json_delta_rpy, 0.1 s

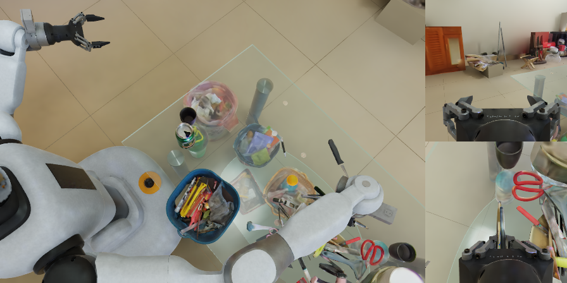R 659 -577 24, 12 -32 -94, -93 -37 1, 17. L 418 442 181, 89 -37 -26, -39 -92 0, 102. Camera 291 -295 1016, 18 22 -96, 77 -63 0

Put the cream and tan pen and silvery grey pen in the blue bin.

{"right": {"position": {"x": -2.1, "y": 0.3, "z": 12.1}, "rotation": {"roll": 0.1, "pitch": 0.0, "yaw": 0.0}, "grip": 0.00}}
